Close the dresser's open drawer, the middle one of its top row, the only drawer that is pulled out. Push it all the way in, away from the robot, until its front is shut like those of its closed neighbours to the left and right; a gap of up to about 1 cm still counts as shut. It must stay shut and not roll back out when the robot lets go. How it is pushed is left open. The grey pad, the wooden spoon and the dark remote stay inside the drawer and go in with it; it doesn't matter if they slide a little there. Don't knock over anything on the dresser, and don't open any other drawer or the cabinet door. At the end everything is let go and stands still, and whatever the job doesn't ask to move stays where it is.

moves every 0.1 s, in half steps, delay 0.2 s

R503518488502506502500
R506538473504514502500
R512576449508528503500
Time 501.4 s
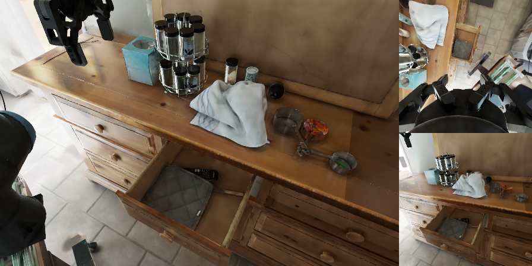C547 R456553349503600500476501403085

R518608426512538505500
R521634412515548507500
R522650404517554509500
R524660402517558509500
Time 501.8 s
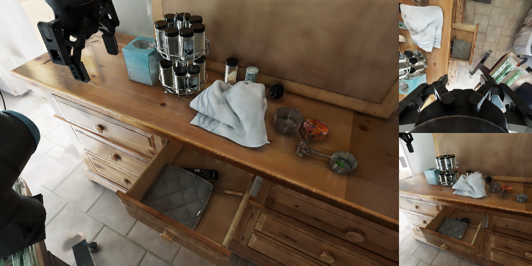C547 R458560344502600503467503406085

R524664402519560508500
R522668406519562508500
R520670410519562508500
R521670414521562510500
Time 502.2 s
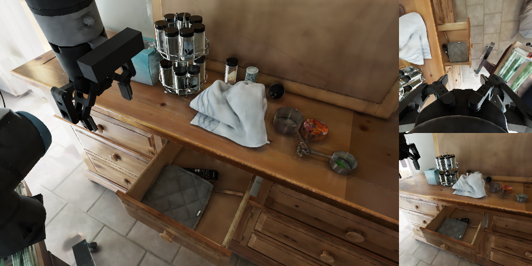C547 R461578332500600509446508416085

R519670418521564510500
R520668424521564510486
R518668428521564510486
R516666434521564510472
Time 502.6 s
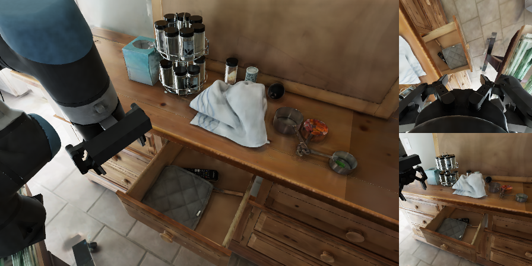C547 R464598321500598517426512434085

R515666440521564510472
R515664446521564510464
R514662451519564510471
R512662457519564510464
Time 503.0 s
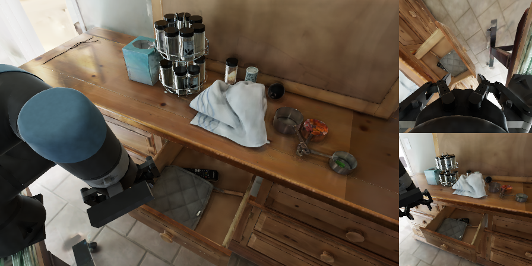C547 R467618313502597525411513457068

R513660461519564510471
R511658469521564508464
R510658473521564508472
R508656479521564508464
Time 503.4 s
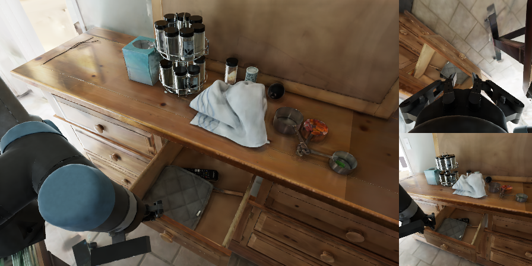C547 R469637307506595532402512483039

R509654485521564510472
R507652491521564510479
R508650495521564510486
R504638502519558508493
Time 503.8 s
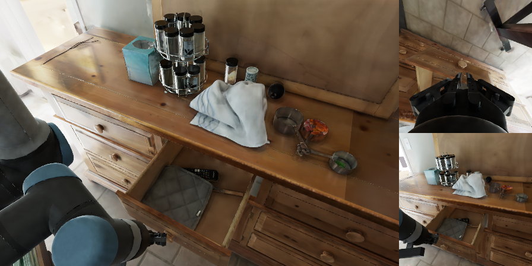C547 R471656303512592537401509511011

R504626504519554508500
R501604508515544507500
R501584508512536505500
R499558508508524503499
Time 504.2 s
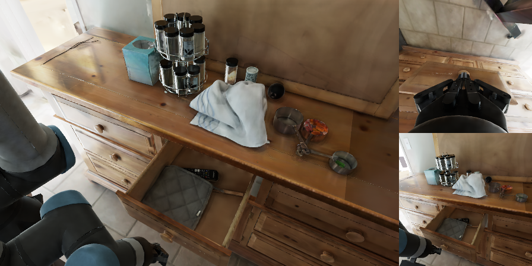C547 R472673303519590540406504535002

R497536506506516503499
R497520506504510502499
R496510504
R496504504
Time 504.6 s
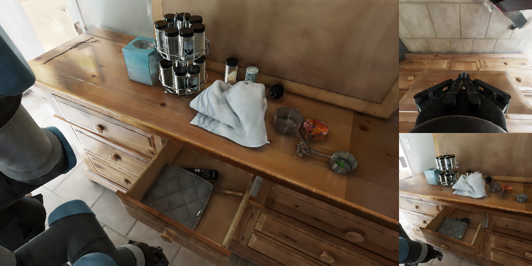C547 R473681303522589541411501546002

R496502504
R496502502
hold
hold
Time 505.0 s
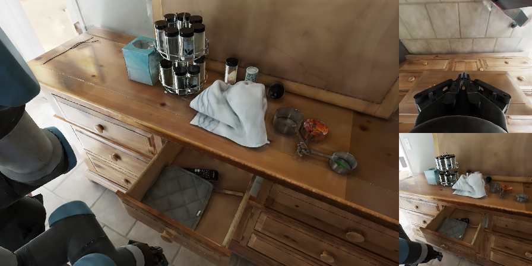C547 R472682303523588541412500548002

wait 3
R505500512
R510500521502498500499
R517500535504498498499
R522500546506498497499
R531498560508498495499
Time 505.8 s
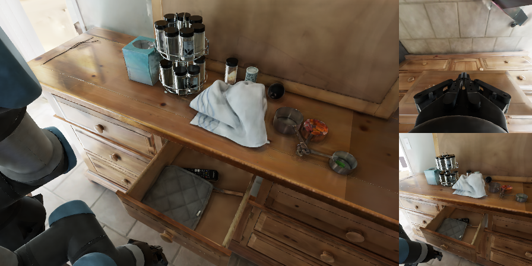C547 R472682305523588542412500548002

R536498571510498495499
R548496590511500493499
R555496608513498493499
R563494621515498493499
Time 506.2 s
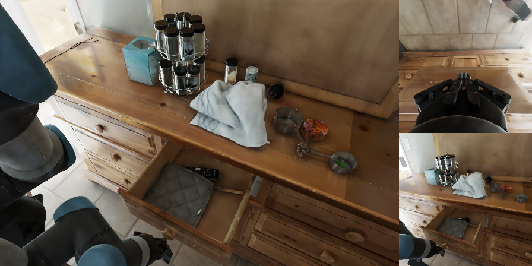C547 R476682311524586544412500547002

R565494629515498491499
R568494633517498490499
R568494635517498490499
R568494637517498490499
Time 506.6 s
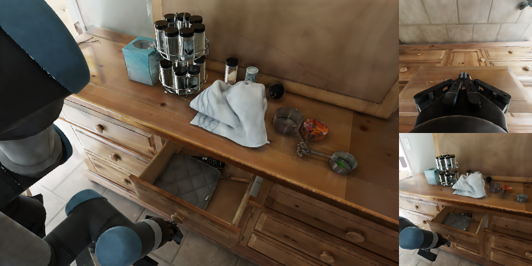C547 R483681324526583549412500547002

R568494637517498492499
R568494639517498492499
R568494639517498492499
R561494627517498492499
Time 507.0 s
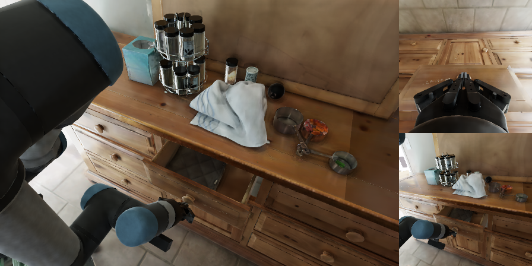C547 R491680340529578555412500547002

R554494616515498493499
R542496595511498493499
R533496577510498495499
R521498554508498497499
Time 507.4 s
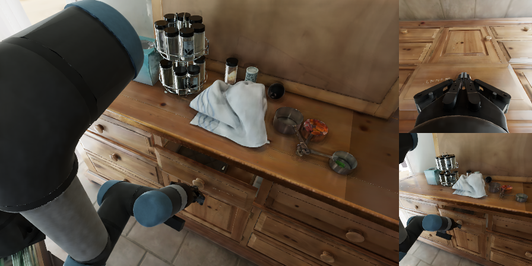C547 R499680354531574560411500547002

R513498537
R506500524
R501500516
R501500510
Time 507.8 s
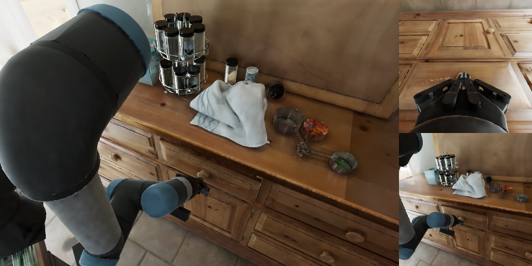C547 R502680361532571562411500546002

R499500508
R499500508
R499500508
R499500508
R501500510
R501500512
R501500514
R501500514
R501500514
